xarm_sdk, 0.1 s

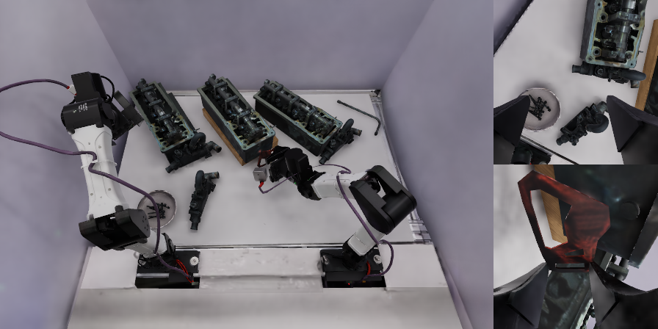R 373 -78 85, 72 48 -50, 44 24 86, 46. L 318 404 311, 55 26 -80, 63 -75 19, 86. Camera -169 40 963, 49 0 -87, -1 -100 -1
right.set_servo_cartesian([373.1, -77.5, 85.2, 120.2, -2.4, 122.6])
right.set_gripper_position(449)
left.set_servo_cartesian([317.5, 403.9, 310.6, 166.4, -35.0, 47.8])
left.set_gripper_position(843)

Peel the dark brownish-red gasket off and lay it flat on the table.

right.set_servo_cartesian([347.9, -89.8, 62.7, 138.5, -1.7, 121.4])
right.set_gripper_position(2)
left.set_servo_cartesian([317.5, 404.0, 310.8, 166.5, -35.1, 47.6])
